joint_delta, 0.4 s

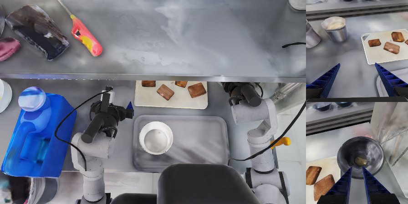R joints -30 -27 0 -109 -12 79 -61, 550 -290 113, 78 -9 -61, -18 -98 -9, 31. L joints -8 8 6 -137 15 83 92, 439 213 116, 80 -14 -58, -16 -99 1, 103. Camera 119 57 957, 35 1 -94, 2 -100 0

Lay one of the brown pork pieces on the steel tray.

R504482573462385494375523
